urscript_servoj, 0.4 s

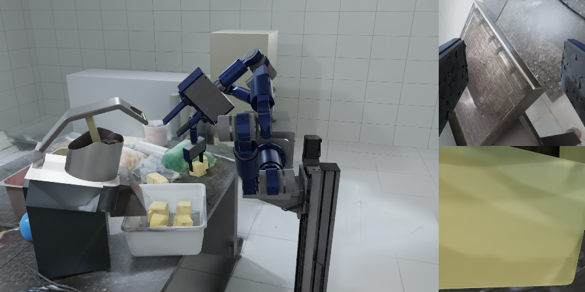R joints 5 35 109 60 -66 36 35, 430 -721 68, -1 -30 -96, -57 -78 25, 86. L joints -85 50 0 -108 -122 110 -4, 352 358 651, 74 12 -66, -57 -38 -72, 52. Torso joints 679. Base. Head -24 42. Camera 145 1434 985, 6 -94 -34, -100 -7 0
servoj([0.0885, 0.6172, 1.9010, 1.0538, -1.1517, 0.6353, 0.6064]) # right
rq_move(0) # right
servoj([-1.4846, 0.8729, -0.0061, -1.8868, -2.1336, 1.9173, -0.0724]) # left
rq_move(101) # left
set_torso([0.679])
set_base([0.000, 0.000, 0.0000])
set_head([-0.4187, 0.7318])

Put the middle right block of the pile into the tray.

servoj([0.0491, 0.6172, 1.9104, 1.0343, -1.1383, 0.6068, 0.6066]) # right
rq_move(17) # right
rq_move(100) # left
set_head([-0.4166, 0.7316])
